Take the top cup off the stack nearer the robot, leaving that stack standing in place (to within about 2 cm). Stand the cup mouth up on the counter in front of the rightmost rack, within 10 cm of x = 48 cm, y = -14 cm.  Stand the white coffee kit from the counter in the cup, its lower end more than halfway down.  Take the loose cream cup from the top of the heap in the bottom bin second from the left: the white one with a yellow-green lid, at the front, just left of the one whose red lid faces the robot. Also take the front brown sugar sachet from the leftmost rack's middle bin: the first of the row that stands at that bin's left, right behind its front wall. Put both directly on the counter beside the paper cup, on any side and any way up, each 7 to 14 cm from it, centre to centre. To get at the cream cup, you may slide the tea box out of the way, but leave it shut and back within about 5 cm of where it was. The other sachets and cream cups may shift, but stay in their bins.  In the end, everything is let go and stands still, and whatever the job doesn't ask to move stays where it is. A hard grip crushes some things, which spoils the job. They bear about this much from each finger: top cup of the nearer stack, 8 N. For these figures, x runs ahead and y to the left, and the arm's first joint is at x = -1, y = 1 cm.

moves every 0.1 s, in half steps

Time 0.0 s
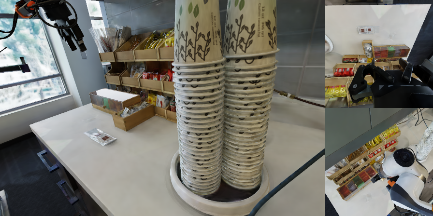C523 R424503414513596525427492568088e365441288

R519496484500516494480
R538492471499530490480
R555488455499542484483
R564486445498550480492
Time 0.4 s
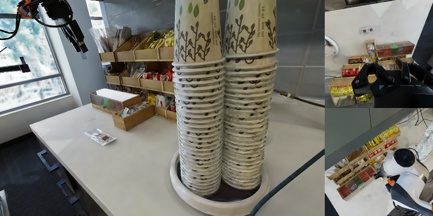C523 R429503411518596523437494577067e364441288

R565484438498552478500
R563484437498554476500
R563482437496554476500
R563484437496554478500
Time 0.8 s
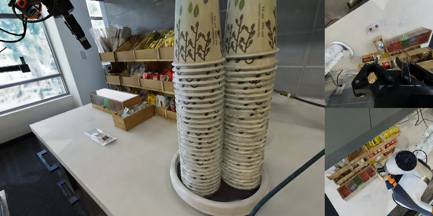C523 R439501404532593516458499591067e360442288

R563484435496554478500
R563484433494554478500
R563482431494554478500
R561482431494554478500
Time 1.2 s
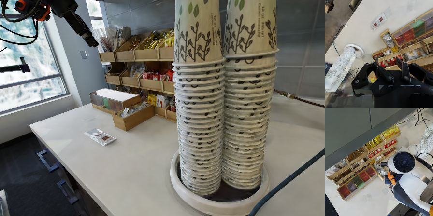C523 R448499396544590505483502599067e357442290

R561478431494554478500
R563476431494554478500
R563474431494554476500
R565472433494552474500
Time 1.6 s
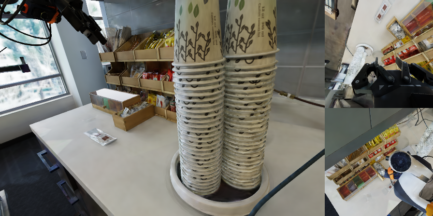C523 R456498388551586493506504600067e355443292

R567472432492550471500
R569474430491550469500
R568474428489548467500
R570476428489544465500
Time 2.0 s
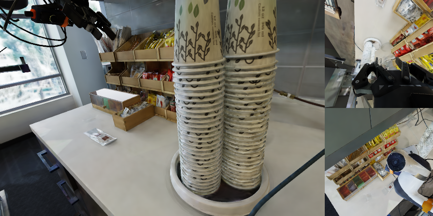C523 R467495376561576476533504594067e354443296

R570474426487540461500
R570476424487536459500
R548482444487526469500
R543486440485522467500
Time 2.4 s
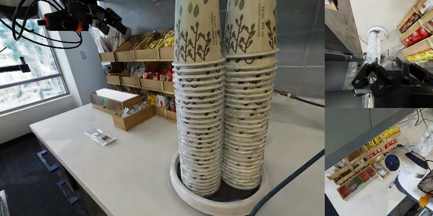C523 R477493367568563462548501588067e355443300

R545484432483520463500
R550482422478518456500
R551482416476514452500
R547482416474508450500
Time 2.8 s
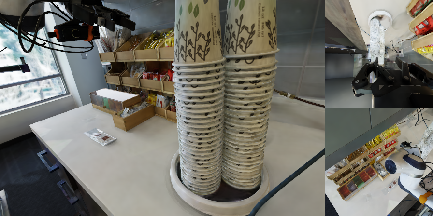C523 R484491357575544451555499583067e354443302

R543482418472502450500
R538482423470496450500
R536482425470492450500
R534482427468492450500
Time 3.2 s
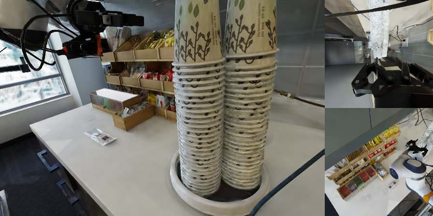C523 R491490348582521446555498583067e352444304

R532482427468490450500
R520486450477492466500
R519486456479492470500
R517482462482492471500
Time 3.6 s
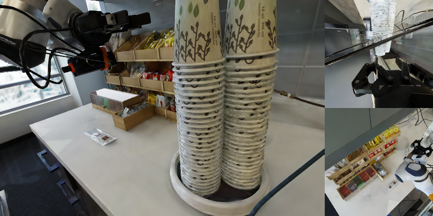C523 R496489338585496448552498585067e350445307

R519480462479494470500
R512486469484496477500
R508486473486498479500
R506484479488498479500
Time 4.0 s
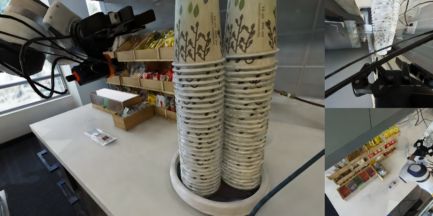C523 R498488333586485451550499587067e350445309

R506482479488498479500
R508486479488498481500
R510490481489498483500
R511490483489498483500
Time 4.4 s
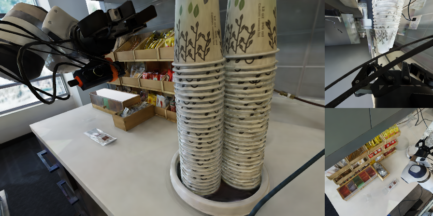C523 R499487330585477452549499587067e351445311

R513492483489498483500
R509492489491498487500
R507494493493500491500
R504494500495500492500
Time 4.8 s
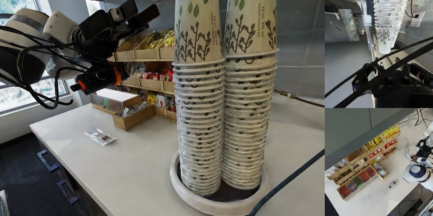C523 R500487328584472453549499587067e353445311

R502492502496500494500
R502492502496498494500
R502492502496500494500
R502494500
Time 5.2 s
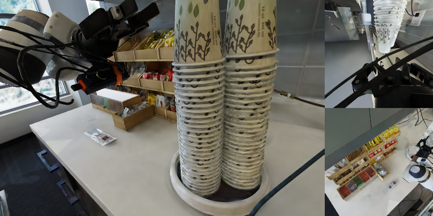C523 R500486328583470454548500587067e353445312

hold
hold
hold
hold
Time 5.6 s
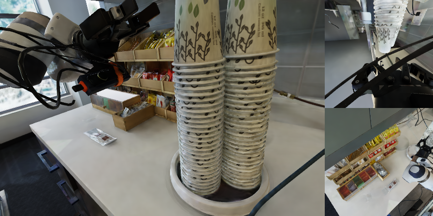C523 R501486328583469454549500587067e354445312

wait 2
R525490488
R552482474
R554482472
R569482464
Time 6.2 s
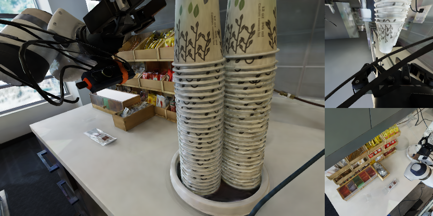C523 R504483326582466454549500587067e356444312

R579482465504498506500
R568488474504498506500
R576488470504498506500
R582488469504498506500
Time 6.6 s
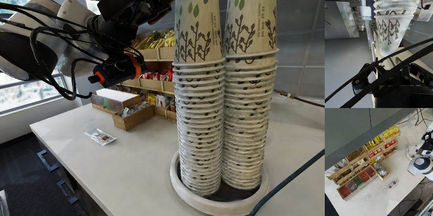C523 R514480320582466454549500587067e363443311

R570490476505496508500
R559514481505498508500
R543536488505498508500
R530556498502496506500
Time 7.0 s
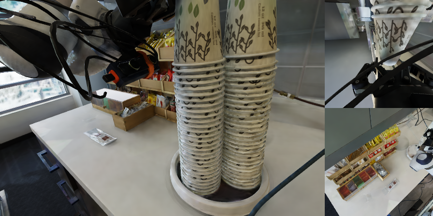C523 R521481317582468454549500587067e370442310

R520564500
R512556501
R504550502
R500540502
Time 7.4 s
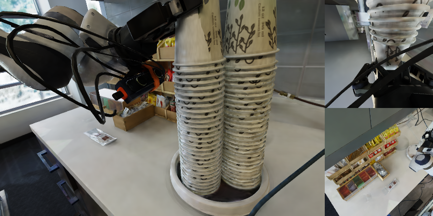C523 R523488317583469454548500588067e376441309

R498534500
R498538500
R498548500
R498548500
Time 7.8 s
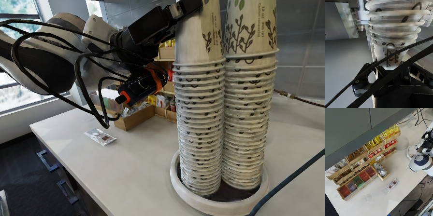C523 R523489317582466454549499587067e379441308

R498548500503500508500
R498548500503500510500
R498548500503498510500
R498502500503498510500
R498458500503498510500
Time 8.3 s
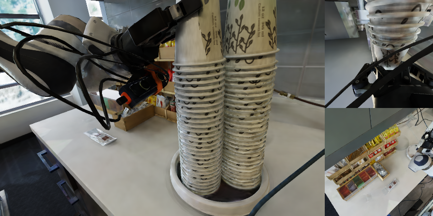C523 R523489317582465454548499587067e379442308

R498414500503498510500
R496372498501500508500
R490348499501502508500
R486342501501502508500
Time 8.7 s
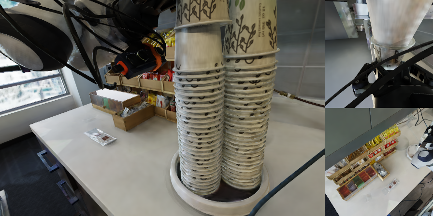C523 R525476316583466455548499588067e371442309

R467366513491504515500
R452392522482506524500
R434438531473510532500
R423470538465512537500
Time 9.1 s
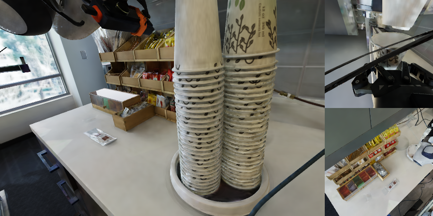C523 R520457319583468455551512585067e359443310

R436490529474508528500
R436502525474506528500
R440508521474506528500
R441510519476508528500
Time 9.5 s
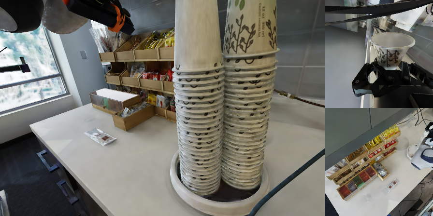C523 R513456324585471456552530580067e351445310

R451506514484506521500
R455504514486504519500
R459506513487502517500
R461508515487502517500
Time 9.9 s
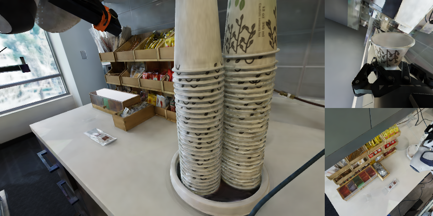C523 R509456325585472456552541575067e347447310

R463506515489502517500
R463506515491502517500
R465506515491502517500
R465506515491500515500
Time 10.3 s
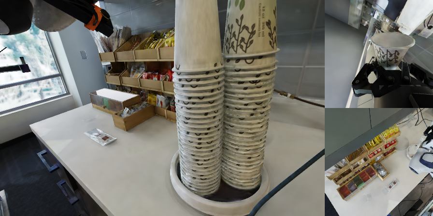C523 R506456327586474455552548571067e344447310

R469506513493500513500
R475506510497500510500
R479506508501498510500
R482506505503498508500
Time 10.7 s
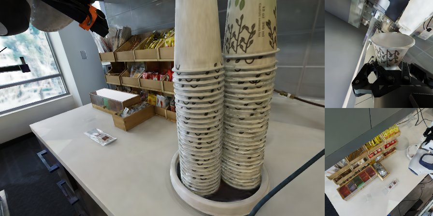C523 R505456327586474455551551569067e342448310

R484506505503498508500
R484506505503498508500
R486504505502498506500
R488500501
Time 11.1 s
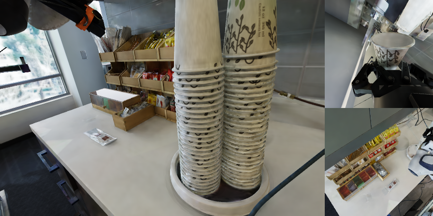C523 R503457329587476456550551570067e341449309

R494500498
R500502496
R504502498
R504502500
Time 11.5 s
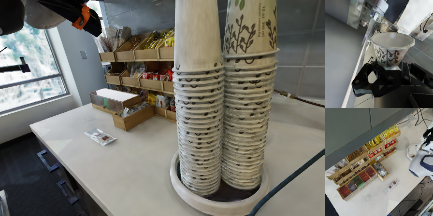C523 R502457328587477456549551570067e339449309

R504502502
R504502502
R504502502
R501522510485498509500
R496544520471496516500
R492562527460494521500
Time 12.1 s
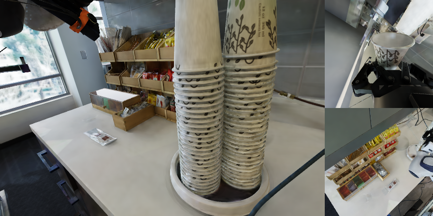C523 R502461329588479458546559567067e339449308

R488568531452492522500
R485568533448492522500
R483566534447492520500
R481564534447492520500
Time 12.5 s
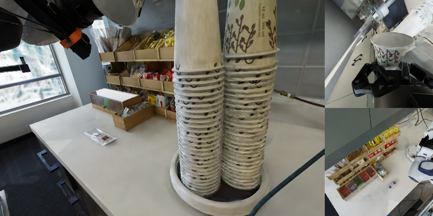C523 R501471333592483464535576555067e339449308

R481562534445490521500
R481560532445490521500
R481560532445490521500
R481560532445490521500
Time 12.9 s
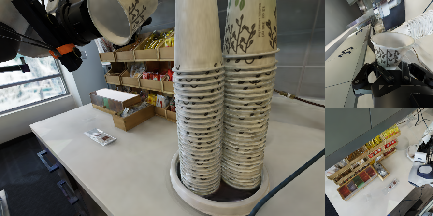C523 R499484338596489473520593532067e338450307

R483562532445490519500
R484562529445490519500
R484564529447488518500
R486568529447488518500
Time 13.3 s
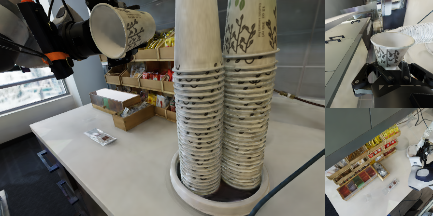C523 R496494342598494479507599508067e338450308

R490568529447488518500
R492572529445486517500
R494574529445486517500
R496576528447486516500
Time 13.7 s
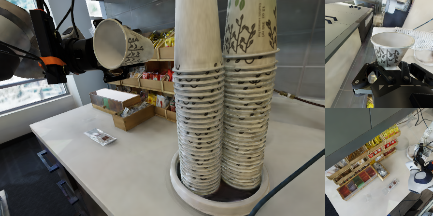C523 R494505346599500485497598482067e339449308

R498576526447486516500
R500576524447484516500
R504578522447484514500
R506578520447484514500
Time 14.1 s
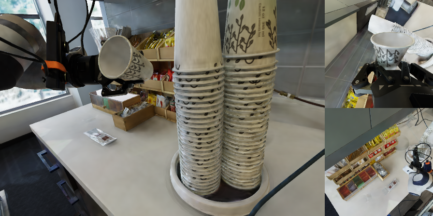C523 R492516349599506492491590456067e343448309

R507580517447482514500
R509580517447482514500
R509580515449480512500
R509582515449480512500
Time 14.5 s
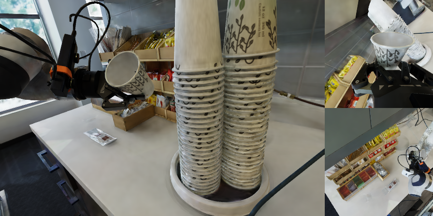C523 R492528351599512498490574433067e349446311

R511582515449480512500
R511582513449478510500
R513580513451478510500
R513580513451478510500
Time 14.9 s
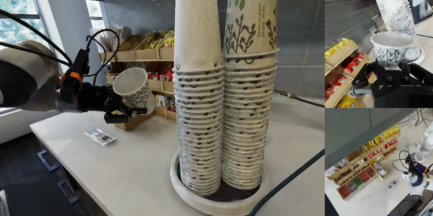C523 R491540353598520504493553415067e357444312

R515580513452478508500
R515580515452476508500
R517578517452476508500e601492504
R518580519452476508500
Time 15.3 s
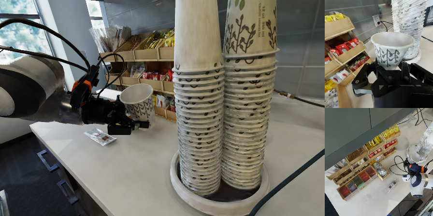C523 R491552353596528508500528404067e367443313

R520578520454476508500
R520578522456476508500
R520578522460478507500
R522558520474484504500
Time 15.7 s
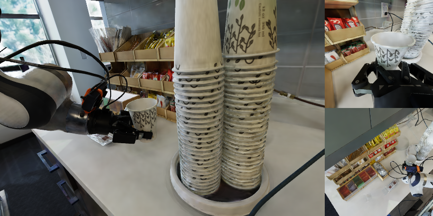C523 R491563354593535511510504401067e380442311

R522552518486488501500
R520546518494492500500
R517530517
R517530515
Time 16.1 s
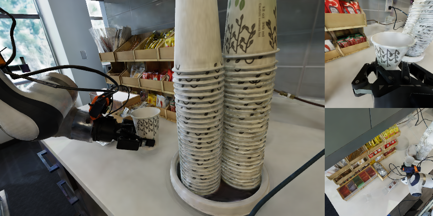C523 R491570355592538511513498401067e390443308

R517524515506498496500
R517524513506498496500
R517518511506498496500
R517516509506498496500
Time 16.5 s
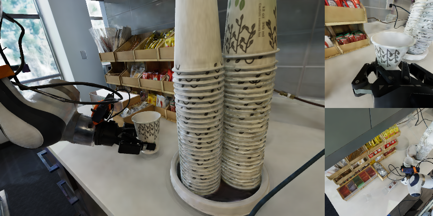C523 R491574355592538511513498401067e398445306

R517512509506498496500
R519512509506498496500
R519514507506498496500
R519514507506500496500
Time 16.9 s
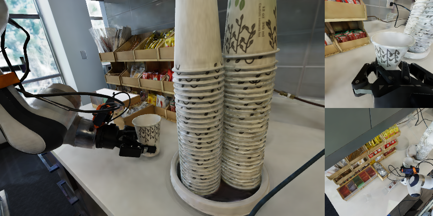C523 R491577355592538512514497401067e403446304

R519508507506500496500
R517502509508500495500
R517498511508498495500
R515496511506498496500
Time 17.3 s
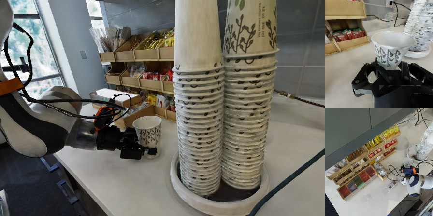C523 R491578355592538511513498401067e405447303

R515496509506498496500
R515494509506498496500
R513496507506498496500
R510496503
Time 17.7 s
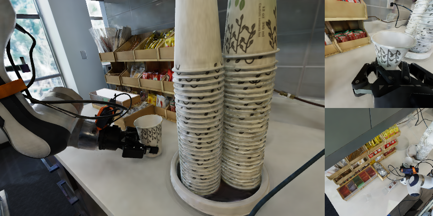C523 R493578356592537513514498401067e407448302

R506498500
hold
hold
R498496500
